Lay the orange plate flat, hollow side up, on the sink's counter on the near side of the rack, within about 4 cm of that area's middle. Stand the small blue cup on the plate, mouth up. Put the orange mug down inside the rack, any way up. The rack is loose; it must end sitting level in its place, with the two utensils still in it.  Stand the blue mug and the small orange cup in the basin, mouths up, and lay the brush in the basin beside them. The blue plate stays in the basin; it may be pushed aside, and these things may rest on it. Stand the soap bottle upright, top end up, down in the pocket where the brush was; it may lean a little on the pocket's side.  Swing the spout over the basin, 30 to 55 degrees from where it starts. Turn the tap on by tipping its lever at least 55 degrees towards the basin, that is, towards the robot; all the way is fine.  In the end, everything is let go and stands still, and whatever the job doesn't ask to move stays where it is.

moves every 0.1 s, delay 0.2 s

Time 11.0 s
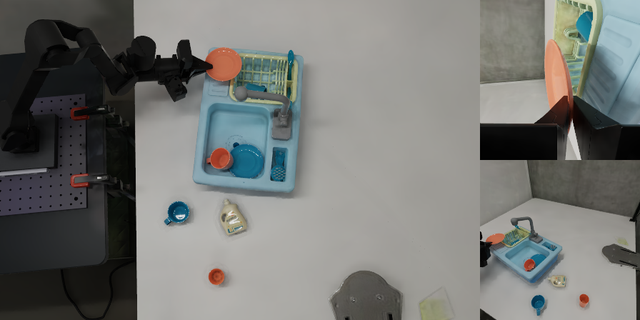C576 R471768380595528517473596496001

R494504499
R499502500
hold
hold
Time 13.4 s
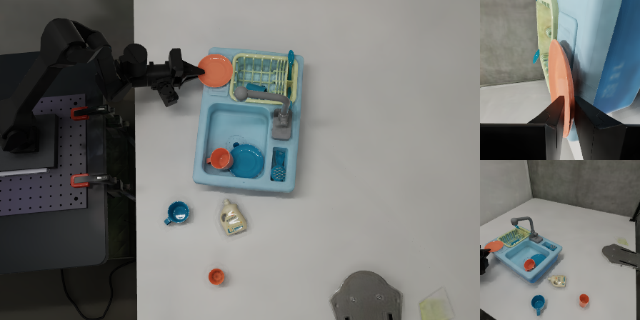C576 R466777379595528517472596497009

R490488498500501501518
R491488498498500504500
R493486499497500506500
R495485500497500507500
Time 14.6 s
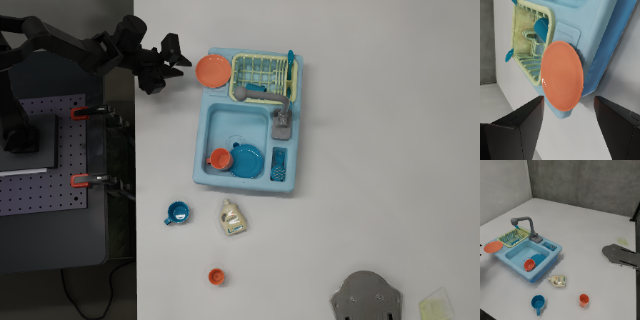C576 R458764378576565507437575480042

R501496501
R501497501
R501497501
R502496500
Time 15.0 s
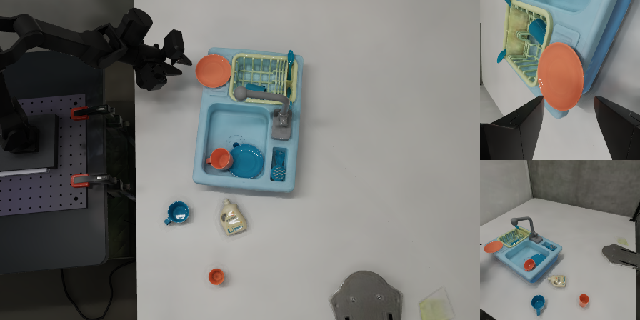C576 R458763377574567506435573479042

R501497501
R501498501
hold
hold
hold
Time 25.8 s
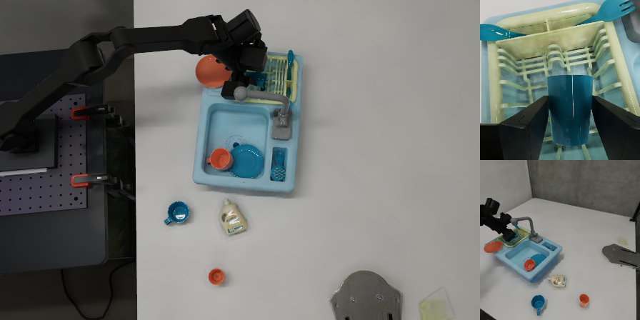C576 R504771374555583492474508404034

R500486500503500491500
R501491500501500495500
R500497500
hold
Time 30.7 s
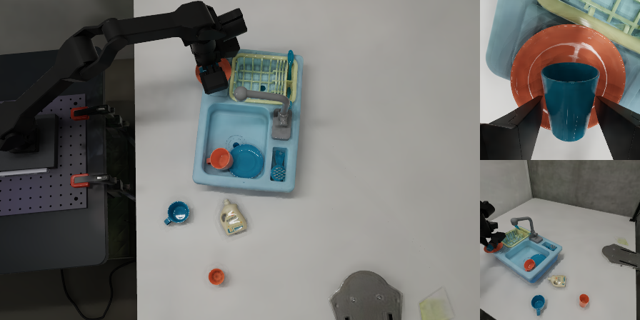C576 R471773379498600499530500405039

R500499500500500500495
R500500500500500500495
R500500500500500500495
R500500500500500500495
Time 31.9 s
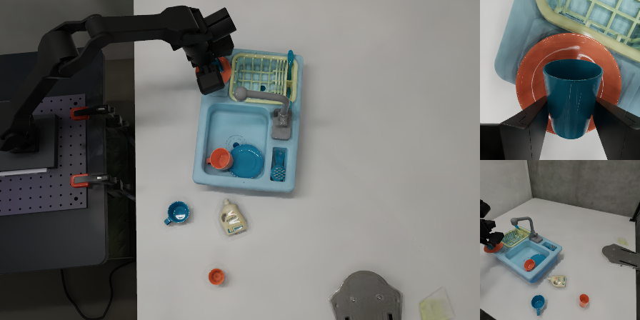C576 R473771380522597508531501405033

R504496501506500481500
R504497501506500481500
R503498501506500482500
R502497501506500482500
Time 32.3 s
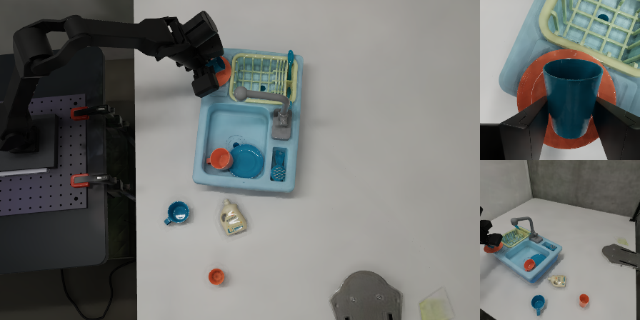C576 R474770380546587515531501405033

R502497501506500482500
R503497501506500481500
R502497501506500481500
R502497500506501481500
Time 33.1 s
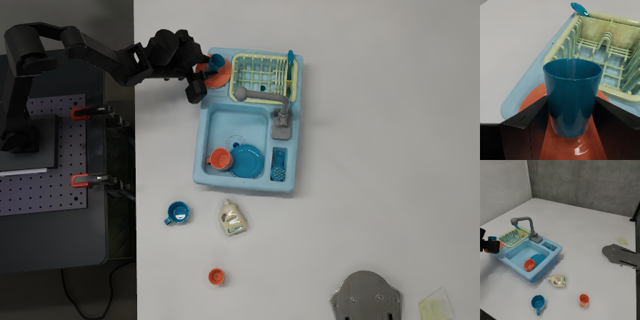C576 R476768381582550527531501405033

R500497500505500482500
R501497500506500481500
R500497500506500481500
R499498500504500489500
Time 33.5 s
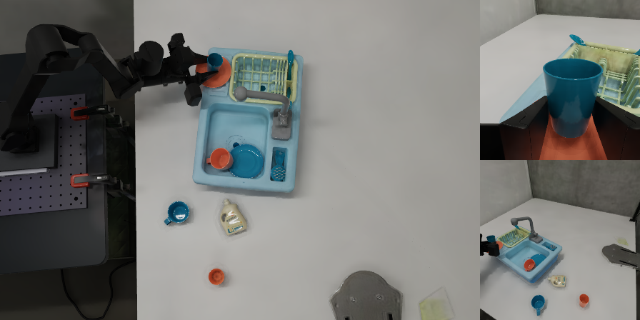C576 R477767381592525530531501405033

R500499500501500497500
hold
hold
hold
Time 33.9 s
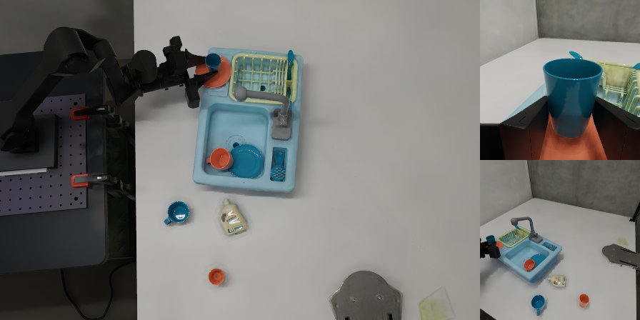C576 R476767381594516531531500405033

hold
R499503500
R499509500
R499510500
R500508500
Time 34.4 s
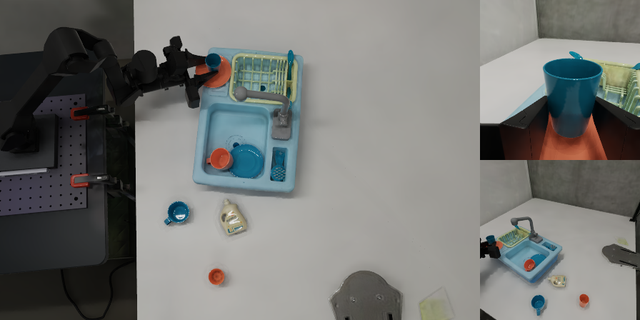C576 R476768381594515531531500405033

R500506500
R500506500
R500503499500500500519
R499502499500500500519
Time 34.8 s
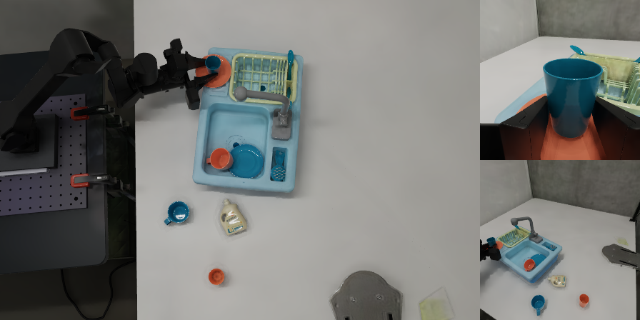C576 R476770381594515531531500405033

R500500500500500500510
hold
hold
hold
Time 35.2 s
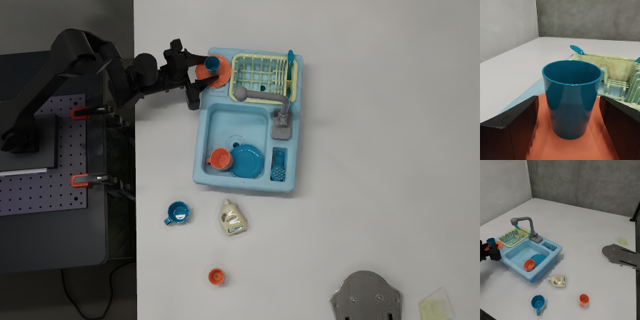C576 R476771381594515531531500405051

hold
R495498498
R491496497499500501500
R490494496499500502500
R490492497
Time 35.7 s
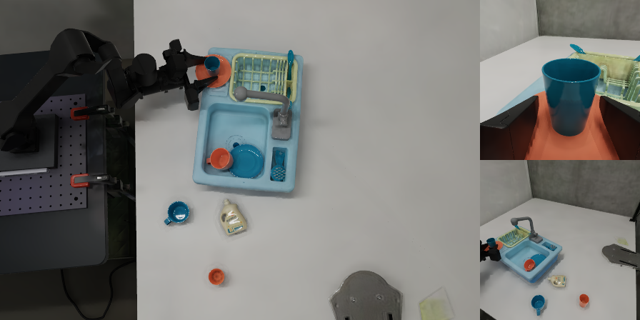C576 R474770380594516531531500405051

R491491497
R492490498
R494489497
R495488497
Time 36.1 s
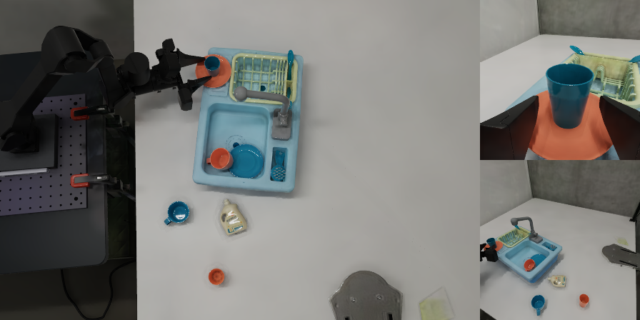C576 R471767379594517531531500405051

R496489496498501504500
R495490496496500508500
R496491495495500513495
R497491494494500515495
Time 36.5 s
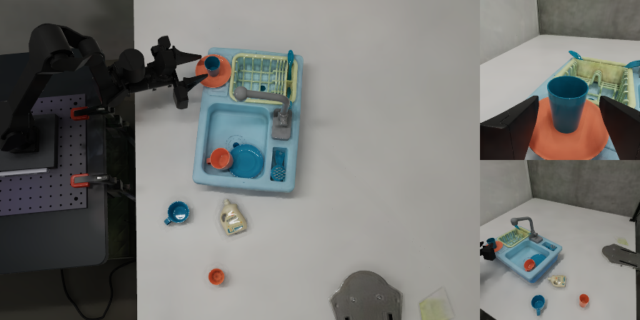C576 R469762378593523530531499405051

R497491494493500516495
R497491495492500516495
R499494497495500510495
R500498498499500503495
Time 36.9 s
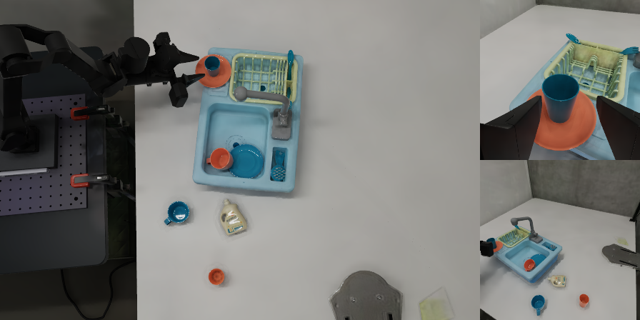C576 R468758376585545527531497405036

R500500500500500500495
R500499500500500500495
R500500499500500500495
R500499500500500500495
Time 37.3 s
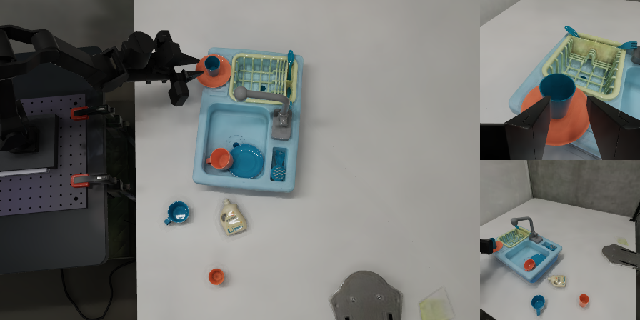C576 R468758375584548526531497405032

R500500500500500500496
R500500500500500500495
hold
hold
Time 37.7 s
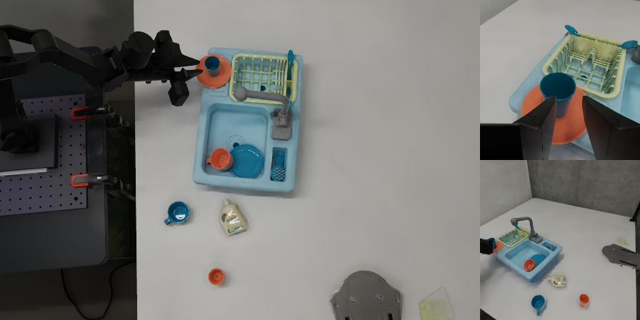C576 R468758375584547526531497405016

hold
hold
hold
R503502495501503502500
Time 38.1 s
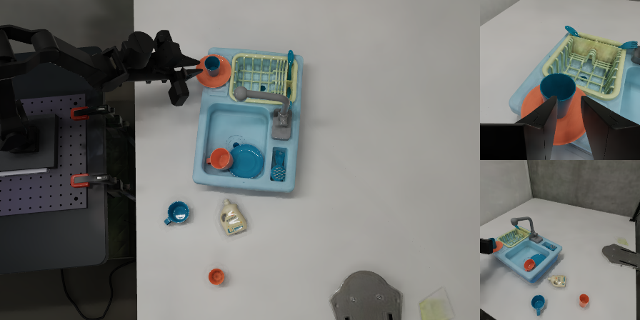C576 R468758375584547526531497405020

R511508482504509506500
R520515463508518511500
R525520447512527515500
R525523435514533516500
R521523429514535516500
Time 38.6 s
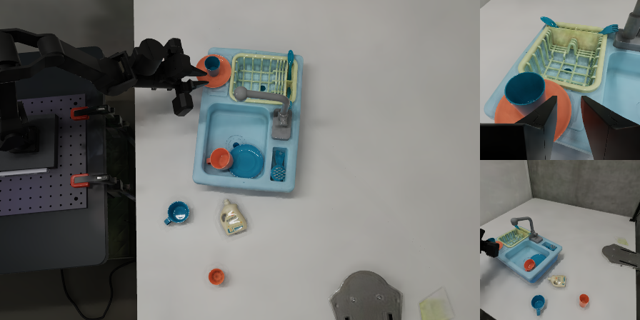C576 R474763363581557512509509401020

R515521429514535515500
R508517435512533512500
R503513448510526508500
R500508468506516505500
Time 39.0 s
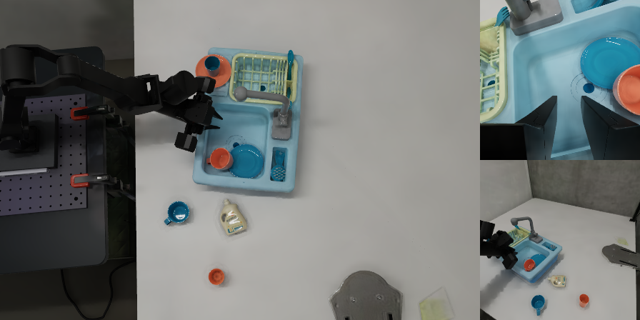C576 R480771334568572487458524412020

R500503488502507502500
hold
hold
hold
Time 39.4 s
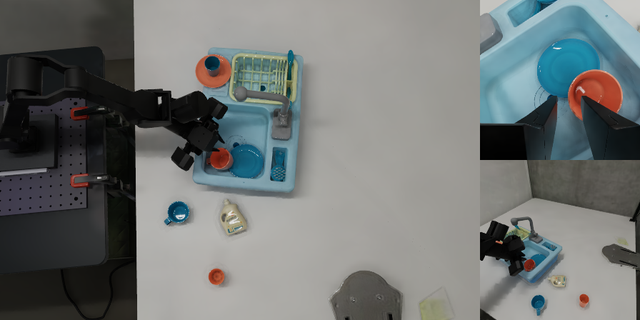C576 R480773327562576481445525420020

hold
R501504500500501507500
R500508501500502514500
R501509500500502513500
R503510499500501509500
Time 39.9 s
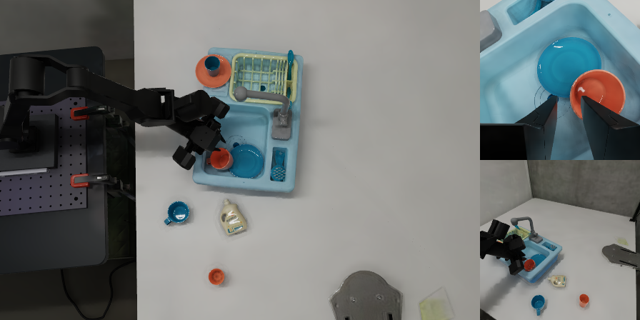C576 R480775327554581480442520421020

R505511499500500504500
R506510498
R506509497
R505508497
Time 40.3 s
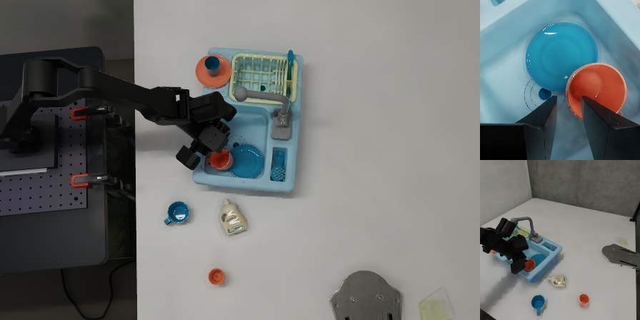C576 R482779327548585480440515422020

R504507498
R504507498
R503505499
R502503499
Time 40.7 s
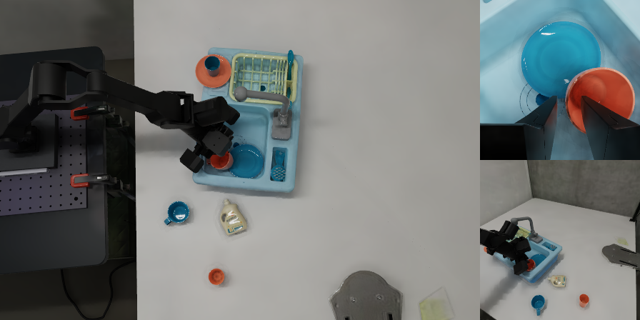C576 R483782326548585480440515422020

R501502500500500500495
R500501500500500500495
R500500500500500500492
R500500500500500500494
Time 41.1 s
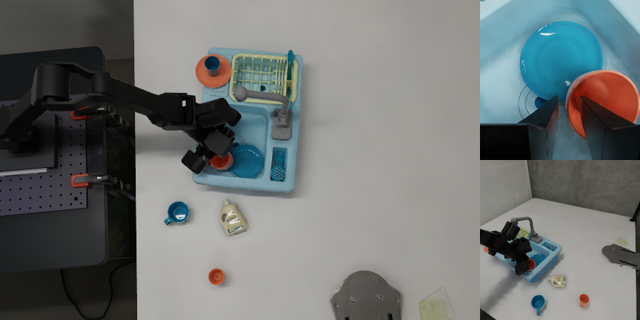C576 R484783325548585480440515422012

R500500500500500500495
R500500499500500500496
hold
hold
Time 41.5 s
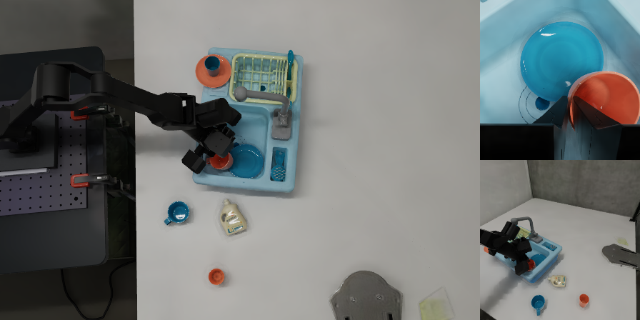C576 R484783326548585480440516422002

R500500500500500500505
hold
R499494500
R499489500
R500485500
R501484500
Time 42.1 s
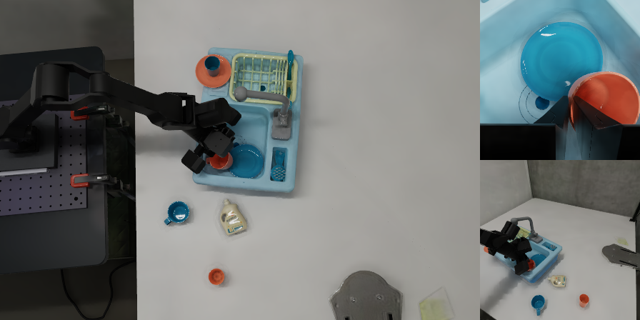C576 R484781325548585480440515422002

R501484500
R501485500
R500485501
R499486501500500499500
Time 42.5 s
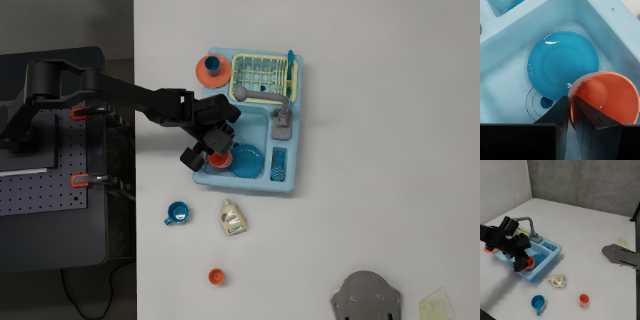C576 R484776325548585480440515422002

R500488502500500491500
R500491504499500483500
R499494503499501480500
R499493504500500480500
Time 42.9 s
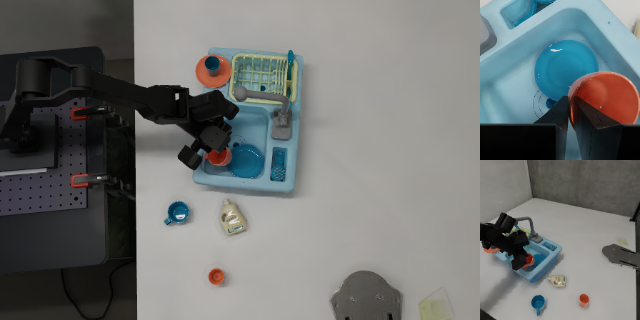C576 R483771326557580479442521421002

R498492504500500480500
R498492504500500480500
R500494502500500488500
R501497500500500496500
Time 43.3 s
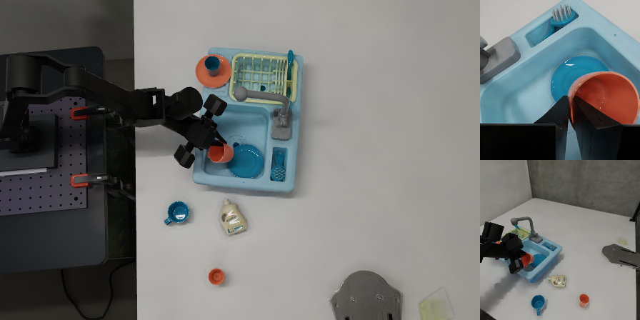C576 R483768328577561479450536421002

hold
hold
hold
hold
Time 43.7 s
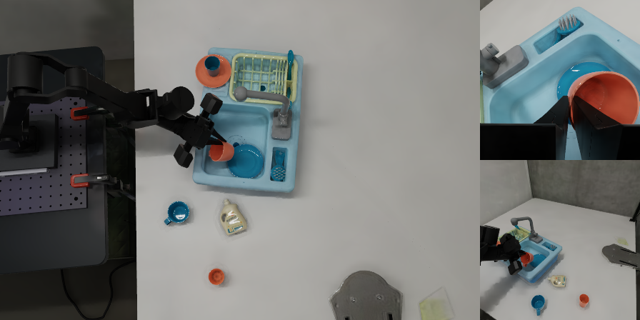C576 R483768328579558479451538421002

R506497511498496499500
R519492542491486498500
R531485579484475495500
R532480607479468492500
R523480616478467491500
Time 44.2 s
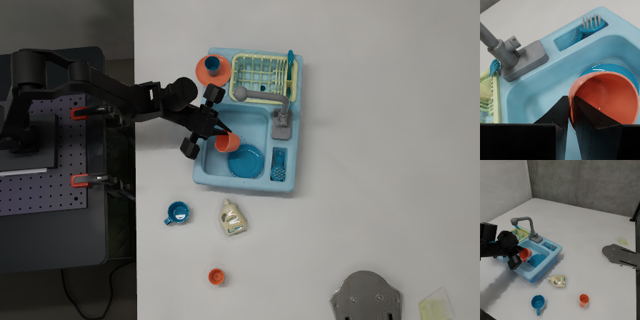C576 R490765344583554488468530410002

R512482605481472491500
R503488570487482493500
R500496528495493497500
R501500504
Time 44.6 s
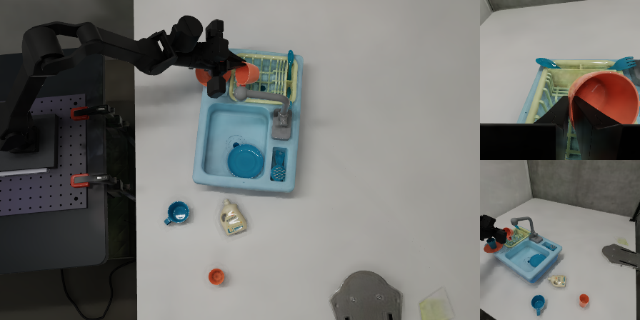C576 R496758384590543511509507401002

R501501498
hold
hold
hold
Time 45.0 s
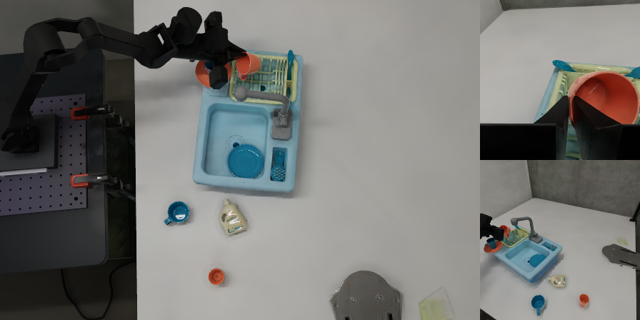C576 R497758385590543511509506401002

R503505499498500505500
R506509498496500510500
R508510497495501513500
R508510496495501513500
R507511496495501512500
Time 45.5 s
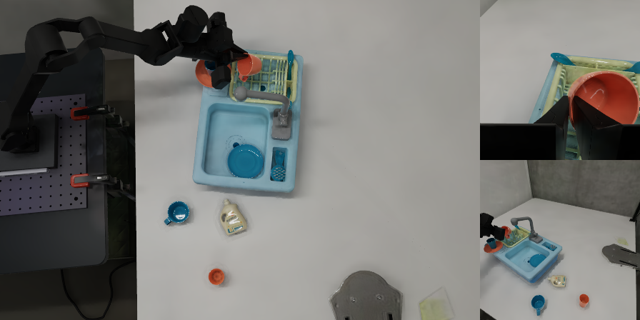C576 R498761384584553509509502400002

R507511496496501512500
R507511496496501513500
R507510496495501513500
R507510496495501512500
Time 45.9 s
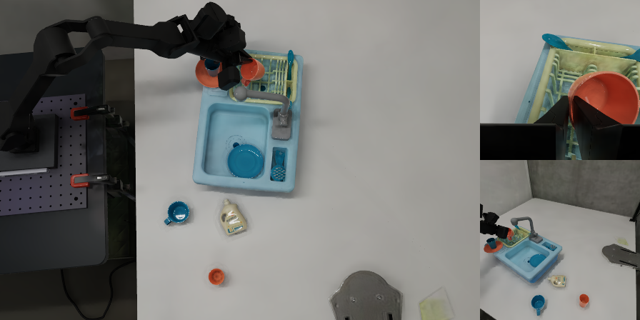C576 R501766383574567504507498400002

R507510496496501512500
R506511496496501513500
R506512496495501513500
R505511498496501510500
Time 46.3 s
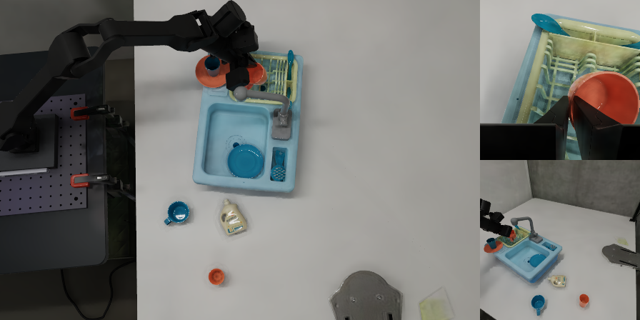C576 R503770381561579498507492401002

R504512498497501507500
R502513498499501503500
R501514499
R501513500
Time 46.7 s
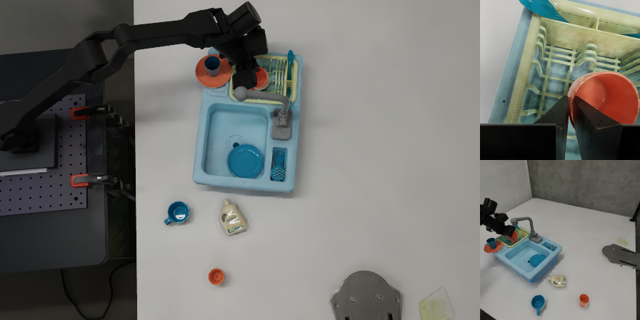C576 R505775381552585494507489401002

R501511500
R500509500
R500508499
R500505500
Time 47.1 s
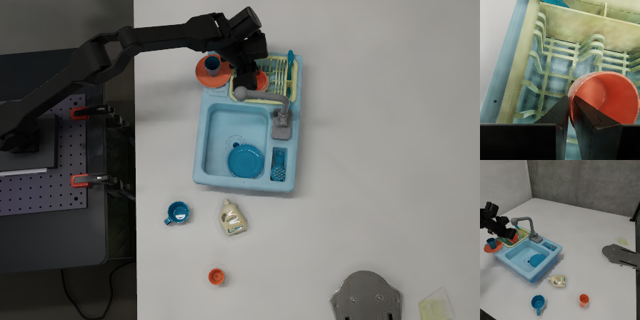C576 R505780381552585494507489401002

R500505500
R500503499500500500514
R500501499500500500513
R501500500500500500508
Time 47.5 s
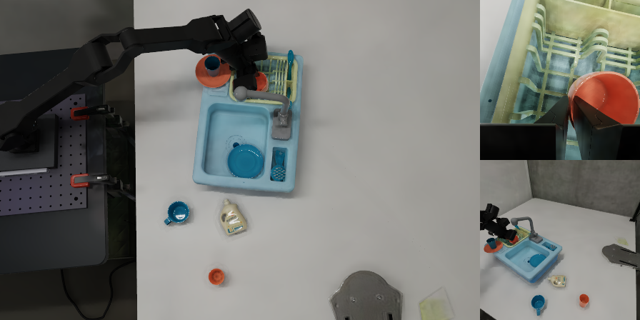C576 R505781380552585494507489401006

hold
hold
hold
hold
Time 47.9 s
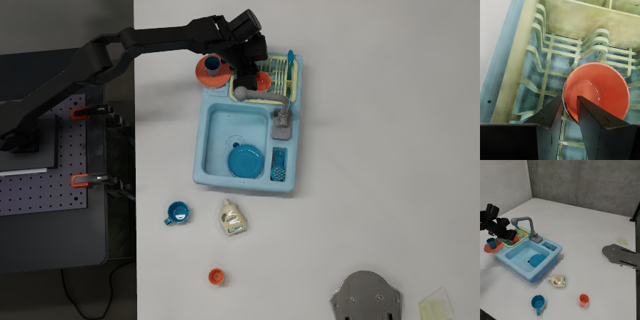C576 R505781381552585494507489401013

R496495501
R494490500
R493487500
R493487501
R494487499500500499507
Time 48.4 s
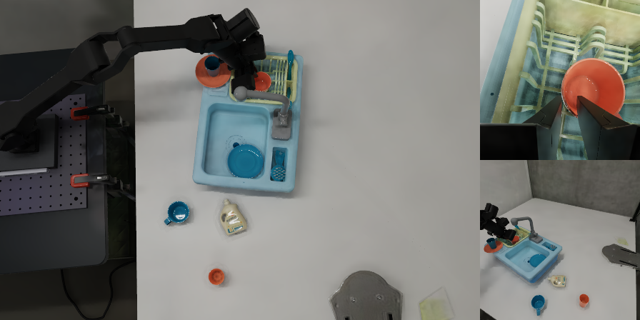C576 R503779380552585494507489401013

R496487498500500499507
R496487496501500497500
R494488494502500496500
R493490493502500495500
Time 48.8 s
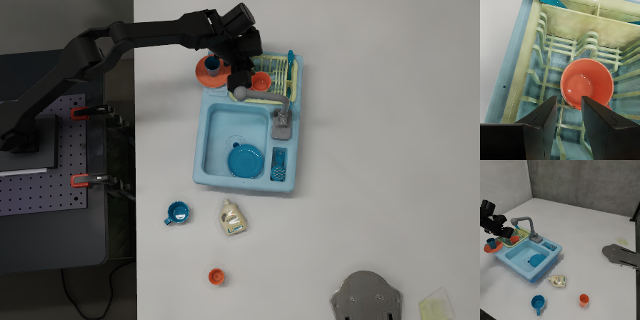C576 R501773380554584495507490401020

R494489493502500495500
R494489493501500495500
R494489493501500495500
R493490493502500495500
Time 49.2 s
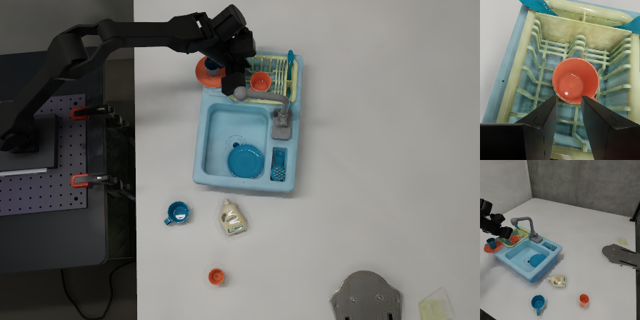C576 R499769377559580497506492400020

R493490493502500495500
R494489493502500495500
R494489494502500495500
R494489494502500495500
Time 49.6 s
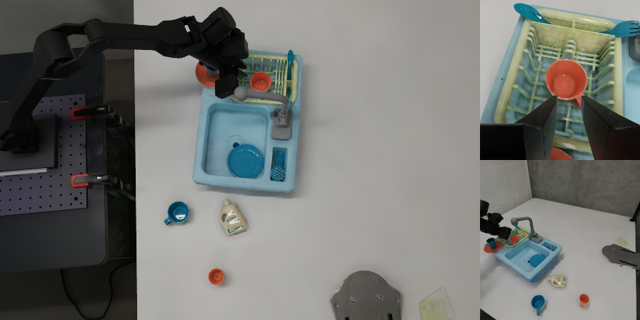C576 R496765375565576499506494400020

R493489493502500495500
R493489493502500495500
R494489493502500495500
R494489494501500495500
